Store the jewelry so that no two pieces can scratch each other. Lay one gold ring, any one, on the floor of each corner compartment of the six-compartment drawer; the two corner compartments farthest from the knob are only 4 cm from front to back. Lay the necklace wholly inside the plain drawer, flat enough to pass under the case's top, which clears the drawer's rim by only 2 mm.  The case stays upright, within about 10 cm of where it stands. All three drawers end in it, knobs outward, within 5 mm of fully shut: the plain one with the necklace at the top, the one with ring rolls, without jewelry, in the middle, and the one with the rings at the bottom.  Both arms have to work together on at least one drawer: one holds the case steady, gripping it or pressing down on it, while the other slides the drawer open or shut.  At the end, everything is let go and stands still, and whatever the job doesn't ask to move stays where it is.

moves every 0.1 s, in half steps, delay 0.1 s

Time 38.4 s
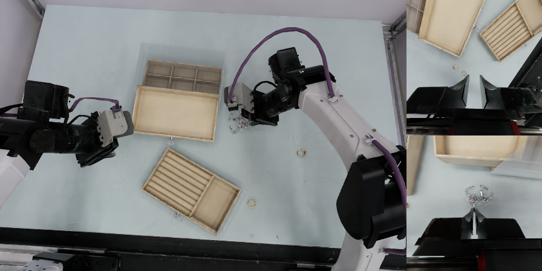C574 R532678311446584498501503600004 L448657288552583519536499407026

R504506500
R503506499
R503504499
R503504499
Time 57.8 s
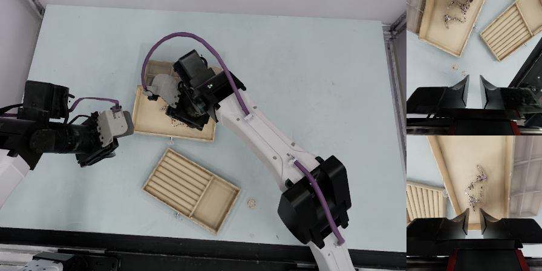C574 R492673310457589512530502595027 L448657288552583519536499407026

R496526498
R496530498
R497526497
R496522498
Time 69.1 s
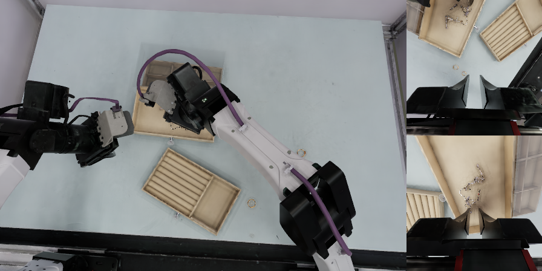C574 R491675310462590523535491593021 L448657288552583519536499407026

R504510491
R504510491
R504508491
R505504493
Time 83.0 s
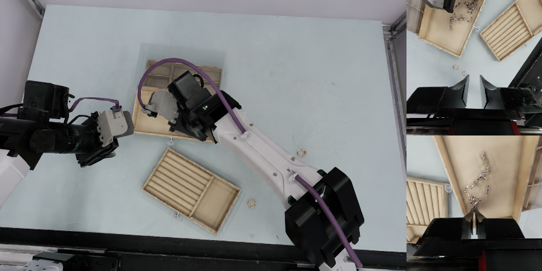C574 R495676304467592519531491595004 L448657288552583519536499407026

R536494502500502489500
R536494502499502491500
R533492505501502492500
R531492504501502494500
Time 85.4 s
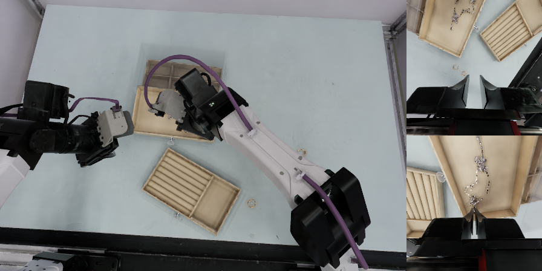C574 R500675305471594519532490594004 L448657288552583519536499407026

R497500503
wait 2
R497502501500500500513
R497504501500500500513
R497504501500500500511
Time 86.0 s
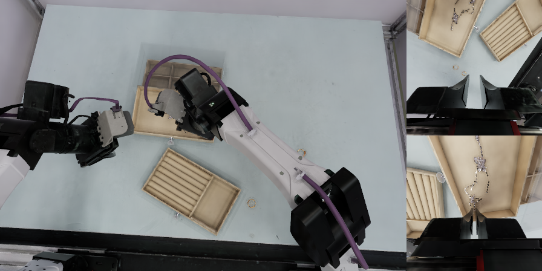C574 R500675305471594520532490594015 L448657288552583519536499407026

R498504499
R497492501
R497482501
R497458503
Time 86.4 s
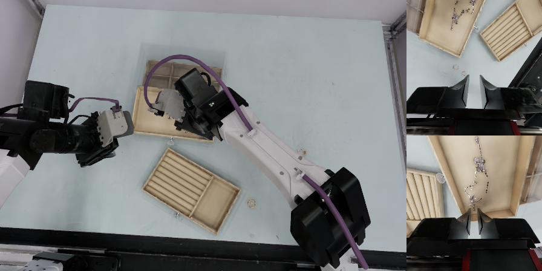C574 R499674305471593520532490594016 L448657288552583519536499407026

R497442501
R501430503498504506534
R506432502495508511534
R509428504495514522524
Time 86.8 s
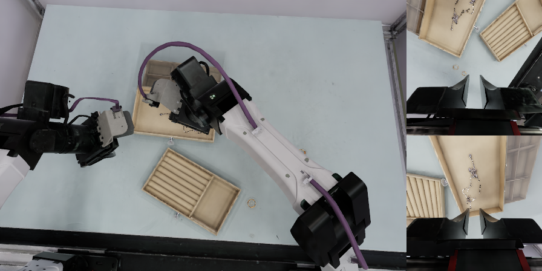C574 R497665308467592523532488594048 L448657288552583519536499407026

R511412511499520532500
R512418514501520529500
R510412528507522535500 L514502504501506503500
R504422536509522541500 L525502508500512504500
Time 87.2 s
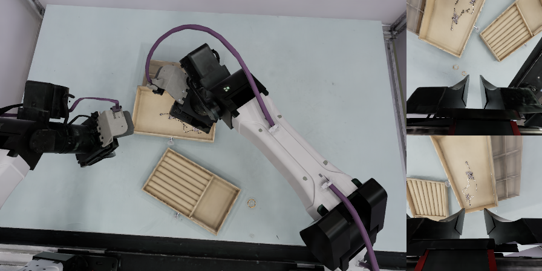C574 R498655310459587526541492591050 L448657288552583519536499407026

R503448555509522545500 L550506521502522510500
R507468570511524546500 L568508533505530515500
R504480567510520539500 L561504535506528516500
R502488572512518538500 L561506537507530518500
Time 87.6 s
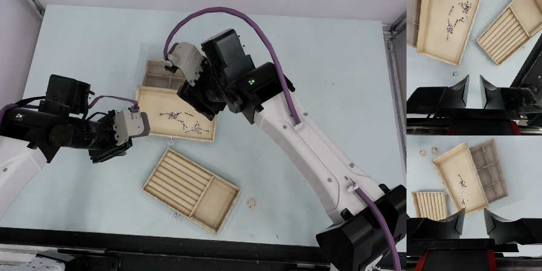C574 R500650319447577535552496586050 L458659290551585511523499403026

R498486577516516539500 L559506540509532519500
R496490570516514535500 L553506538509528519500
R502492577517516536500 L556518532509534519500
R503494584519516536500 L556528528510536522500
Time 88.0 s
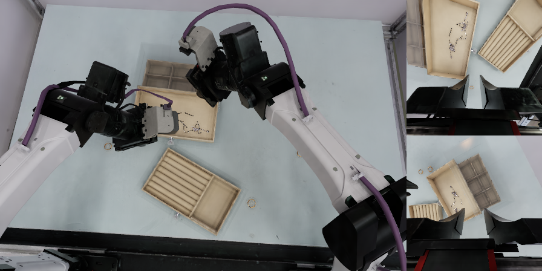C574 R501649328439566545558498581050 L468660295547588507508503400026

R501510570516514533500 L550536530511536520500
R501526555511510524500 L547540528512534518500
R499544534505506515500 L526528522510524513500
R496554520501504509500 L510510522511514509500
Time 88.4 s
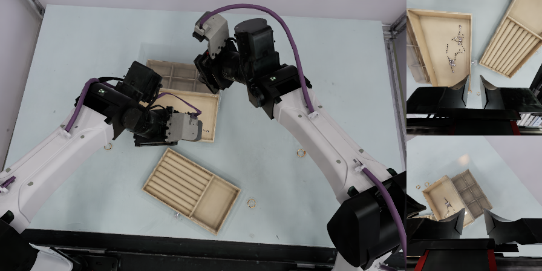C574 R501648336435555553563499578050 L476666297541591501493504400026

R497560512498502506500 L501496522511508505500
R501564509496502505500 L500494520510504502500
R501570509493502501500 L503494519508504501500
R501572507490502498500 L502494516508504501500
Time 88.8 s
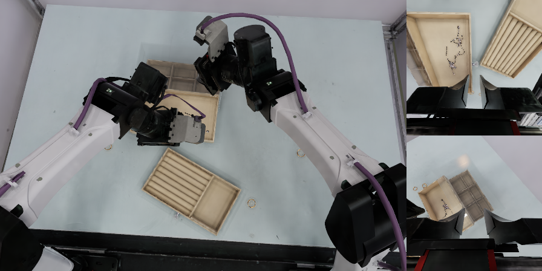C574 R500653337434552554563499578050 L476667298539592502489506401026

R502572505489502495500 L503494514506502501500
R503560503491502496500 L501498509
R503552503492502494500
R505558504490502493500
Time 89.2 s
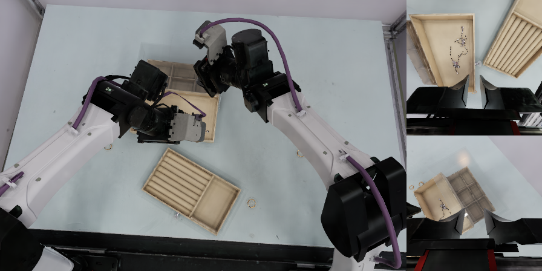C574 R500656337434554553563500578050 L476666299539592504488509401026

R505562504490502493500
R506570502489502491500
R506574501487504490500
R507580499486504487500
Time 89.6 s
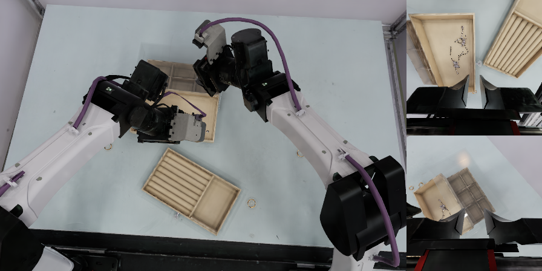C574 R500656338434553553563500578050 L476666299539592504488509401026

R509578499486504487500
R512578497486504487500
R515578495483504489500
R513580495483504489500
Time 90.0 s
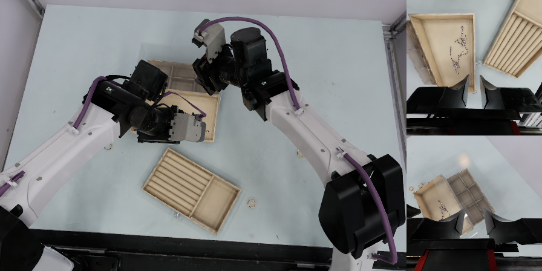C574 R499656339433552553562500578050 L476666299539592504488509401026

R513578495483504489500
R512578492484504487500
R515578491484504487500
R515578489484504487500
R518576488484504487500
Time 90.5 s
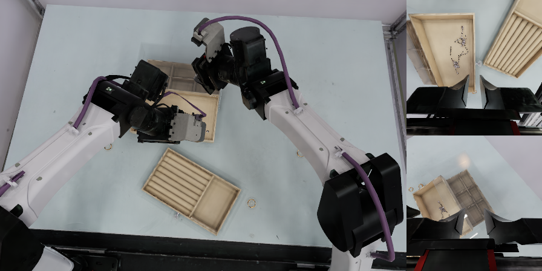C574 R499656340433552553562499578050 L476666299539592504488509401026

R518576488484504487500
R519578486482504486500
R519576486482504486500 L502512501502500501494
R517576485482504486500 L502526501503500499494
R517578485482504486500 L501536503503500499495
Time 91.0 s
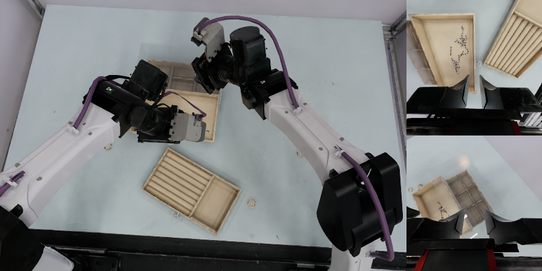C574 R499656340433551554562499578050 L477666300539592505488511401021

R517576485481504488500 L497546497502500501500
R519578486481504488500 L496544494
R519576486482504486500 L496538494
R518578484482504486500 L496534494
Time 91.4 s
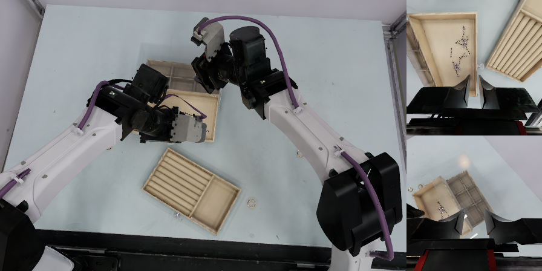C574 R498656340433551554562499578050 L477670301540591507488512401021

R516578483482504486500 L494534493
R518578484481504488500 L493536491
R520578484481504488500 L493534491
R520578484482504486500 L493540491
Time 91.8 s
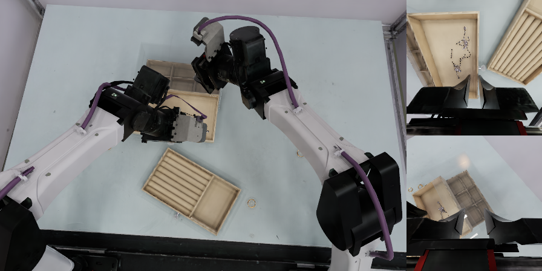C574 R498656340433551554562499578050 L478672302540591507488513402021

R518578484482504486500 L493538491
R516576483481504488500 L493538491
R518576484481504488500 L493538491
R520578484482504486500 L493538491
R518576484482504486500 L493538491
R518576484481504488500 L493536491
R518578484481504488500 L493536491497500503479
R520576484482504486500 L493536491497500503479
R518578484482504486500 L493536495499500502487
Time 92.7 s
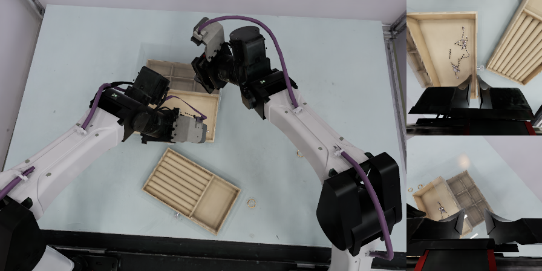C574 R498656340433551554562499578050 L478672300540591506488511401007

R517578481481504488500 L495532502
R519578482481504488500 L495532502
R519578482481504488500 L496532500
R519578482479504487500 L497532501
R519578482481504488500 L497532501
R519578482481504488500 L497532501
R517578481481504488500 L496532500
R517578481479504487500 L495532502
R517578481479504487500 L495532502
R519578482481504488500 L496532500
R519578482481504488500 L496532500
R519578482481504488500 L497532501
R517578481479504487500 L497532501
R517578481479504487500 L497524503497500503500
R517578481481504488500 L497516503494500504500
R519578482481504488500 L496508505490502504500
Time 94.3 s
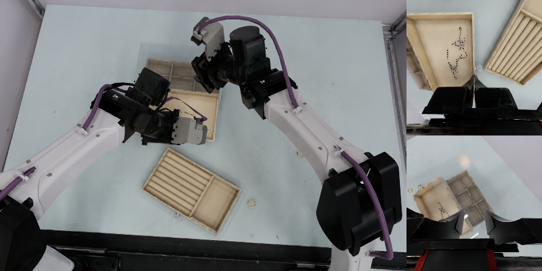C574 R498656340433551554562499578050 L478672300540591505488510401000

R519578480479504487500 L496500505486502503500
R518578479479504487500 L494496499483502504500
R518578479479504487500 L489490491481502503500
R518578479479504487500 L488480486480502502500
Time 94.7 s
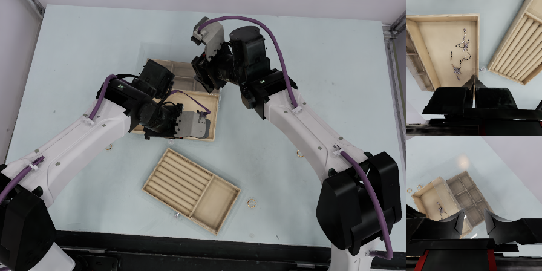C574 R498656341433551554562498578050 L479671303539592502488507401000

R519578480479504487500 L487478484478502500500
R519578480479504487500 L488486482480502500500
R519578480479504487500 L485496479482502501500
R518578479479504487500 L488502473485502500500
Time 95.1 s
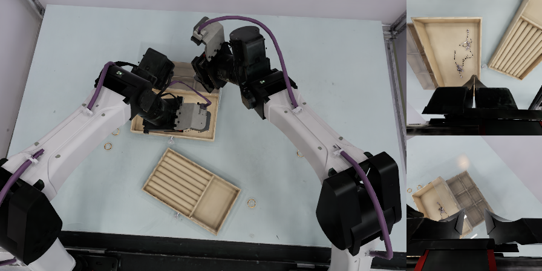C574 R498656341433551554562498578050 L479668304539592498488503401000

R518578479479504487500 L488502473487502499500
R518578479479504487500 L489502465489502500500
R519578480479504487500 L488502456490502498500
R519578480479504487500 L486502446492502499500
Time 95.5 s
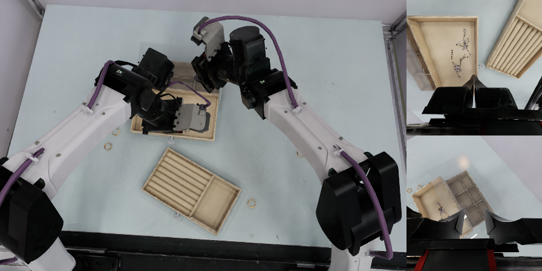C574 R498656341433551554562498578050 L478668302538592495488500401000

R519578480479504487500 L486496440492502499500
R518578479479504487500 L493484440
R518578479479504487500 L496482444502500494500
R518578479479504487500 L496486438504504495500
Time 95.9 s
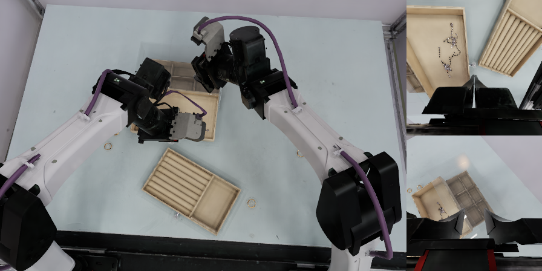C574 R498656341433551554562498578050 L475670295536593492487496401000

R519578480479504487500 L495488439506508496500
R519578480479504487500 L496488457506508496500
R519578480479504487500 L493488465510512498500
R518578479479504487500 L490490467512514498500
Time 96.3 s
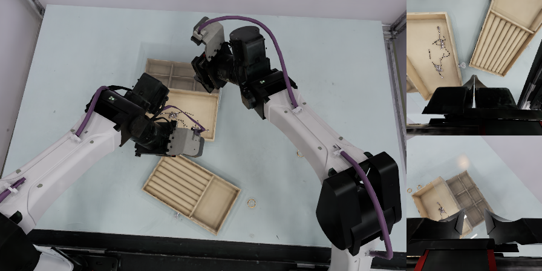C574 R498656341433551554562498578050 L475669289537592493484499401000

R518578479479504487500 L487492464512518498500
R518578479479504487500 L487490469513518501500
R519578480479504487500 L489492480511514500500
R519578480479504487500 L491496492508512501500
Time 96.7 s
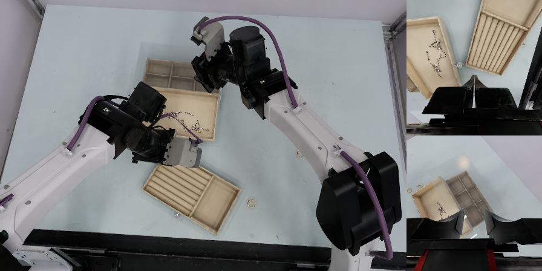C574 R498656341433551554562498578050 L475667285538592495478504403000

R519578480479504487500 L490498498506508502500
R518578479479504487500 L490498504506508502500
R518578479479504487500 L490498502504506502500
R519578480479504487500 L493498501504504502500
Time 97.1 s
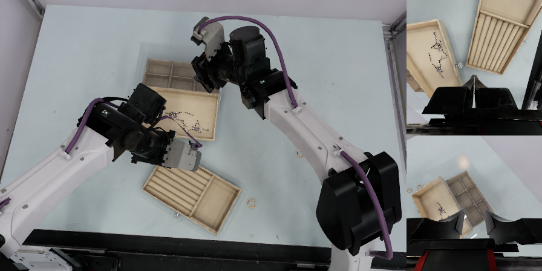C574 R498656341433551554562498578050 L475667286538592495475505403000

R519578480479504487500 L494498499
R519578480479504487500 L494498498
R518578479479504487500 L494498498
R519578480479504487500 L494498498
R518578479479504487500 L494498498
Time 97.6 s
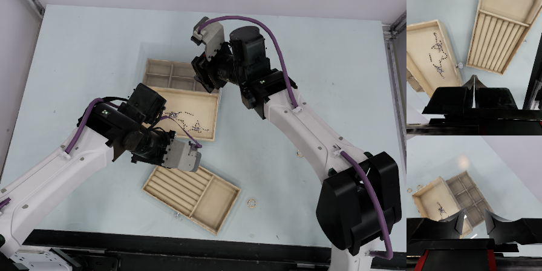C574 R498656341433551554562498578050 L475667286538593495474506404000

R519578480479504487500 L494498498
R518578479479504487500 L497498497
R519578480479504487500 L497498497
R518578479479504487500 L497498497
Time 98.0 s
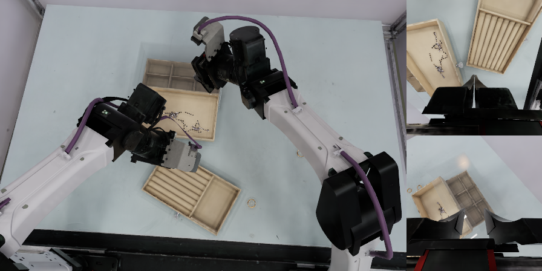C574 R498656341433551554562498578050 L474667286537593496473506404000

R519578480479504487500 L497500497
R518578479479504487500 L498502495
R519578480479504487500 L498504495
R519578480479504487500
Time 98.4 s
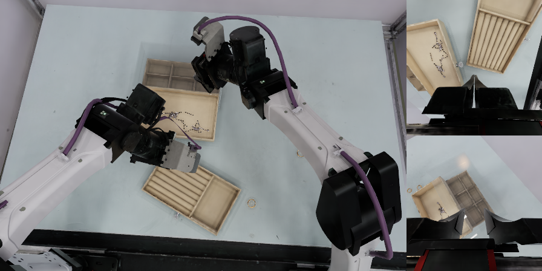C574 R498656341433551554562498578050 L474667286537593496473506404000

R519578480479504487500
R518578479479504487500
R518578479479504487500
R518578479479504487500 L503498519501494498532
R519578480479504487500 L509496536503488497532
R519578480479504487500 L511496555505480498527
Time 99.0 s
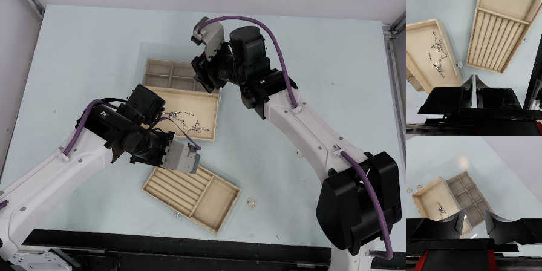C574 R498656341433551554562498578050 L474667286537593496473506404017

R519578480479504487500 L514494569506476496500
R518578479479504487500 L513498573506474496500
R518578479479504487500 L508504553503480497500
R519578480479504487500 L505508544503484499500
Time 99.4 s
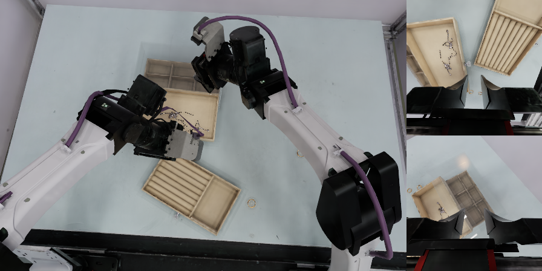C574 R498656341433551554562498578050 L476666293539592502482510402032

R519578480479504487500 L507510540503486499500
R519578480479504487500 L506510542503486499500
R518578479479504487500 L506510542501488498500
R518578479479504487500 L503512538501490498500
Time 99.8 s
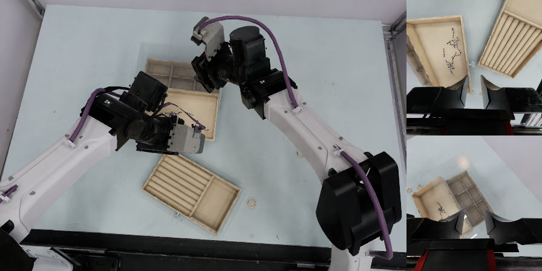C574 R498656341433551554562498578050 L476667295539592504485511402032

R518578479479504487500 L505514535501492498500
R519578480479504487500 L505518530500492500500
R519578480479504487500 L504518528500494500500
R519578480479504487500 L502516527500494500500
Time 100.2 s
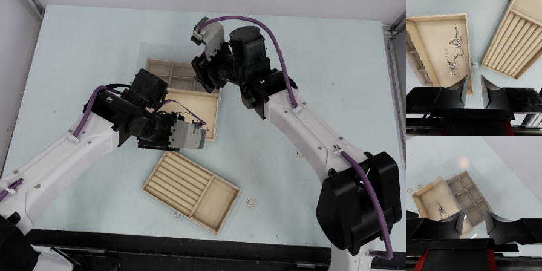C574 R498656341433551554562498578050 L477669297539592505486511402032

R518578479479504487500 L502510525501494498500
R518578479479504487500 L503506523501494498500
R519578480479504487500 L501506522
R519578480479504487500 L502506520
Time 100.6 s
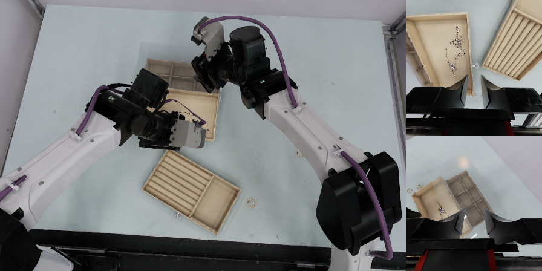C574 R498656341433551554562498578050 L477669298539592505486511402032

R519578480479504487500 L500506520
R518578479479504487500 L501506518
R518578479479504487500 L502502512
R518578479479504487500 L502498505
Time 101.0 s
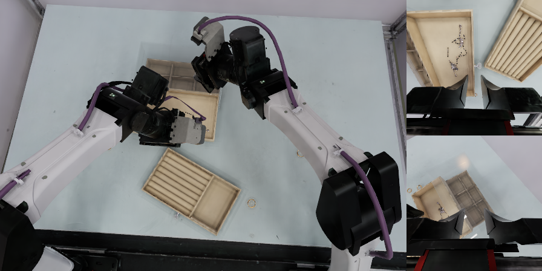C574 R498656341433551554562498578050 L477671300539592506489511401032

R519578480479504487500 L502498501
R519578480479504487500
R519578480479504487500
R518578479479504487500
R518578479479504487500 L501508498
R519578480479504487500 L500516500
R519578480479504487500 L500522500
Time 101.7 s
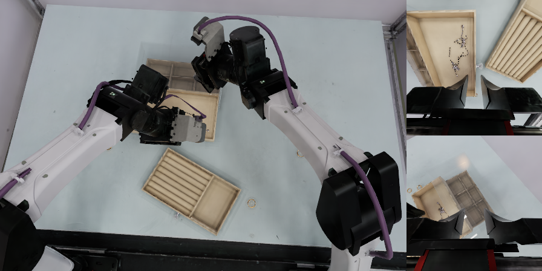C574 R498656341433551554562498578050 L477670301540592507489512401032

R519578480479504487500 L498528499
R518578479479504487500 L496532494
R518578479479504487500 L493534491
R519578480479504487500 L492536488
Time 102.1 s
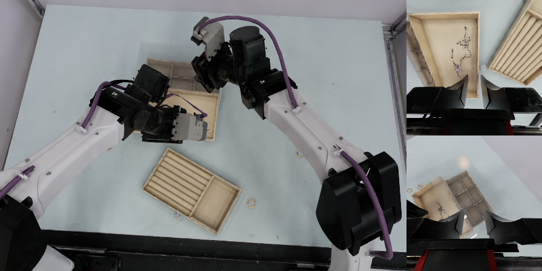C574 R498656341433551554562498578050 L478672303540591508489514402032

R519578480479504487500 L492536488
R519578480479504487500 L492530488
R518578479479504487500 L492526488
R518578479479504487500 L492520488
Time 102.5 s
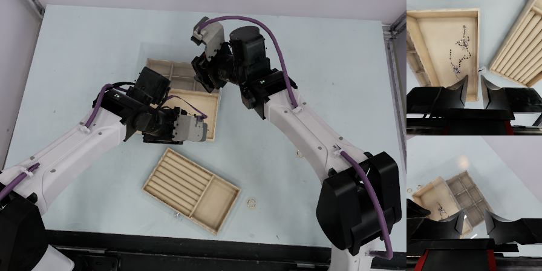C574 R498656341433551554562498578050 L478674303540591508489514401032

R518578479479504487500 L490520487
R519578480479504487500 L491520485
R519578480479504487500 L491520485
R519578480479504487500 L491518485
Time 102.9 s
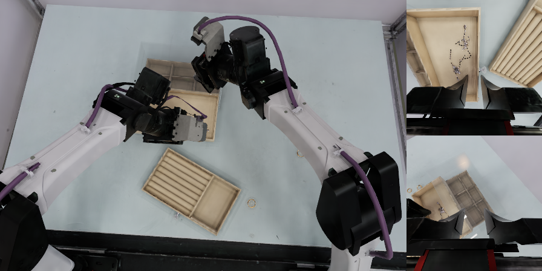C574 R498656341433551554562498578050 L477675302540591508489513401032

R519578480479504487500 L495510491
R519578480479504487500 L497504497
R518578479479504487500
R518578479479504487500
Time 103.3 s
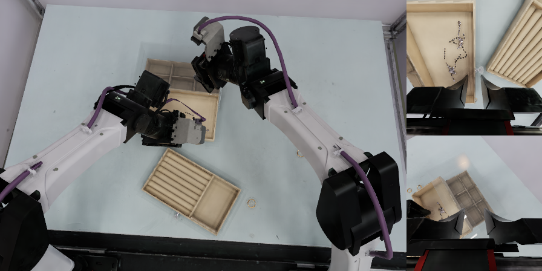C574 R498656341433551554562498578050 L477676301539592506490511401032

R518578479479504487500
R519578480479504487500 L503498499501500498468
R519578480479504487500 L503498499501500498468
R519578480479504487500 L501498498501500498480
R518578477479504487500 L502498501
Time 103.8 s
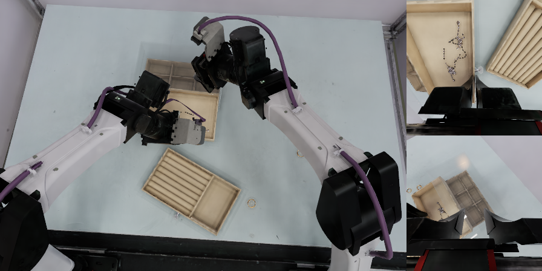C574 R498656341433551554562498578050 L477677301539592506489511401004

R518578477479504487500
R518578477479504487500
R520578478479504487500
R520578478479504487500
R520578478479504487500
R518578477479504487500
R518578477479504487500
R518578477479504487500
R520578478479504487500
R520578478479504487500
R520578478479504487500
R520578478479504487500
R520578478479504487500 L499492502493500501497
R518578477479504487500 L499484502486500503497
R518578477479504487500 L498478504480502502497
R518578477479504487500 L497476503475502502497
R520578478479504487500 L494482493479502504497
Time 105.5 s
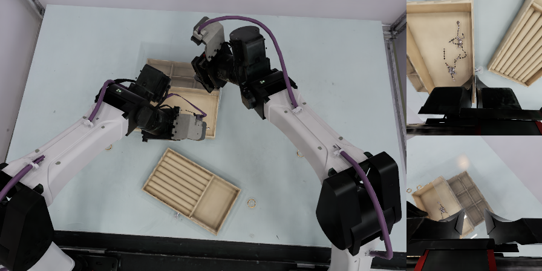C574 R498656341433551555562498578050 L477675303539592501489506401004

R520578478479504487500 L495488485484502502497
R520578478479504487500 L493492475488502502497
R518578477479504487500 L495494472490502502497
R518578477479504487500 L493494460490502502497
